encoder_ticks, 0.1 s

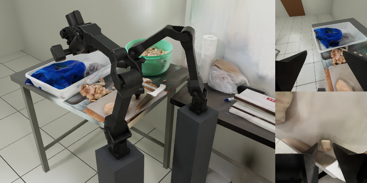R joints 33 105 67 -53 0 -24, 261 -58 30, -2 -1 -100, 84 -54 -1, 36. L joints -1 69 74 -44 -1 0, 351 228 300, 79 0 -61, 0 -100 0, 86. Camera -660 646 768, 67 -52 -53, -61 -79 0
2428,3241,2811,1441,2047,1779,36,2040,2827,2893,1552,2037,2043,86

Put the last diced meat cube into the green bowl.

2427,3250,2799,1462,2047,1779,0,2040,2827,2893,1552,2037,2043,86
